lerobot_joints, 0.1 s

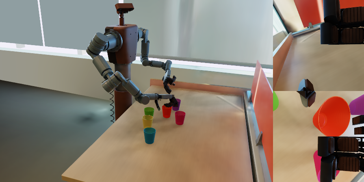R joints 142 -69 -23 52 -111 -41 -10, 432 -142 74, 7 -14 -99, -89 -46 0, 113, tips -76 -53 120, -109 -178 111, -87 -194 105, -14 -82 62, 6 -92 53. L joints -81 -73 -124 77 -77 -107 -1, 362 368 87, 83 32 -46, 31 -95 -11, 146, tips -81 47 121, -118 210 87, -92 222 82, -12 83 61, 8 92 53. Torso joints 217. Base. Head -31 54. Camera 893 -1813 842, -37 87 -34, 92 39 0
{"right_j1.pos": 142.4, "right_j2.pos": -68.8, "right_j3.pos": -23.1, "right_j4.pos": 52.4, "right_j5.pos": -111.4, "right_j6.pos": -40.6, "right_j7.pos": -10.3, "right_grip.pos": 78, "right_thumb_x.pos": -75.7, "right_thumb_y.pos": -52.6, "right_thumb_z.pos": 120.3, "right_index_x.pos": -108.9, "right_index_y.pos": -178.1, "right_index_z.pos": 111.2, "right_middle_x.pos": -86.5, "right_middle_y.pos": -194.3, "right_middle_z.pos": 105.1, "right_ring_x.pos": -14.1, "right_ring_y.pos": -81.7, "right_ring_z.pos": 61.9, "right_little_x.pos": 5.5, "right_little_y.pos": -91.8, "right_little_z.pos": 53.0, "left_j1.pos": -81.2, "left_j2.pos": -73.4, "left_j3.pos": -124.3, "left_j4.pos": 77.1, "left_j5.pos": -76.9, "left_j6.pos": -107.4, "left_j7.pos": -0.9, "left_grip.pos": 99, "left_thumb_x.pos": -81.1, "left_thumb_y.pos": 47.4, "left_thumb_z.pos": 120.7, "left_index_x.pos": -117.9, "left_index_y.pos": 210.1, "left_index_z.pos": 87.0, "left_middle_x.pos": -92.3, "left_middle_y.pos": 222.2, "left_middle_z.pos": 82.4, "left_ring_x.pos": -12.1, "left_ring_y.pos": 82.5, "left_ring_z.pos": 61.1, "left_little_x.pos": 8.3, "left_little_y.pos": 91.8, "left_little_z.pos": 52.9, "t1.pos": 217.0, "forward.pos": 0.0, "left.pos": 0.0, "turn_left.pos": 0.0, "pan.pos": -31.2, "tilt.pos": 54.4}

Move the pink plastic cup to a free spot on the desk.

{"right_j1.pos": 143.4, "right_j2.pos": -66.7, "right_j3.pos": -21.8, "right_j4.pos": 56.4, "right_j5.pos": -110.9, "right_j6.pos": -38.7, "right_j7.pos": -12.0, "right_grip.pos": 80, "right_thumb_x.pos": -75.4, "right_thumb_y.pos": -53.4, "right_thumb_z.pos": 120.0, "right_index_x.pos": -108.7, "right_index_y.pos": -177.8, "right_index_z.pos": 111.4, "right_middle_x.pos": -86.4, "right_middle_y.pos": -194.1, "right_middle_z.pos": 105.2, "right_ring_x.pos": -14.1, "right_ring_y.pos": -81.6, "right_ring_z.pos": 61.7, "right_little_x.pos": 5.5, "right_little_y.pos": -91.8, "right_little_z.pos": 52.8, "left_j1.pos": -81.2, "left_j2.pos": -73.4, "left_j3.pos": -124.3, "left_j4.pos": 77.1, "left_j5.pos": -76.9, "left_j6.pos": -107.4, "left_j7.pos": -0.9, "left_grip.pos": 99, "left_thumb_x.pos": -80.6, "left_thumb_y.pos": 47.0, "left_thumb_z.pos": 120.7, "left_index_x.pos": -118.0, "left_index_y.pos": 210.4, "left_index_z.pos": 86.7, "left_middle_x.pos": -92.4, "left_middle_y.pos": 222.4, "left_middle_z.pos": 82.1, "left_ring_x.pos": -12.1, "left_ring_y.pos": 82.5, "left_ring_z.pos": 61.0, "left_little_x.pos": 8.3, "left_little_y.pos": 91.8, "left_little_z.pos": 52.8, "t1.pos": 217.0, "forward.pos": 0.0, "left.pos": 0.0, "turn_left.pos": 0.0, "pan.pos": -31.1, "tilt.pos": 54.3}
